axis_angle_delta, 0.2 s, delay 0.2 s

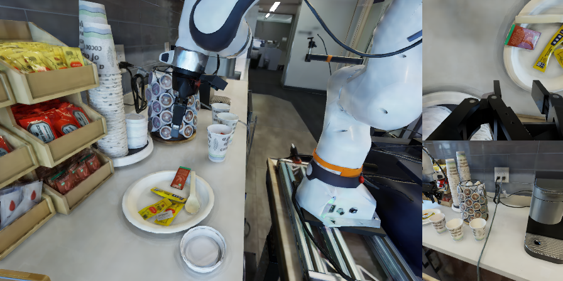R 446 7 141, 14 18 -97, -23 96 15, 42. Camera 282 516 393, 10 -88 -46, -98 -16 9

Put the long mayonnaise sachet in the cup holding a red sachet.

position: 1.2 4.5 -4.2; rotation: -0.24 0.73 -0.64 16.2; gripper: 4.2
